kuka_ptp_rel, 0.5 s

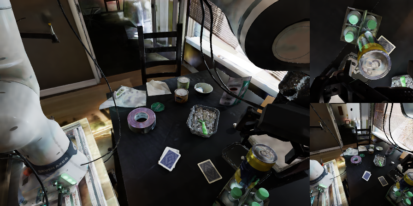R joints -2 13 -38 -112 9 122 -69, 469 -360 314, -1 0 -100, -45 89 1, 88. Camera 155 -401 647, 37 66 -66, 86 -52 -3

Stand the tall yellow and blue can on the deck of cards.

PTP_REL {A1 -0.33, A2 -0.13, A3 0.42, A4 -0.01, A5 -0.19, A6 -0.02, A7 0.18}
